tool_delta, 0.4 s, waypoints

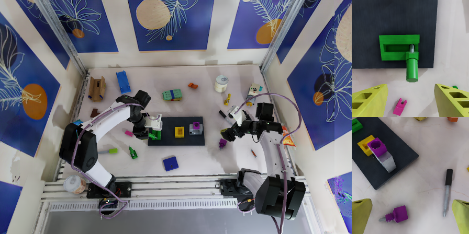R 232 803 427, -53 69 48, 67 0 74, 92. L -162 856 423, 18 98 0, 0 0 -100, 53. Camera 949, -2 86 51, 100 2 0

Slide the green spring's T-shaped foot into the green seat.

R500500500500500500501 L501497508502501499499
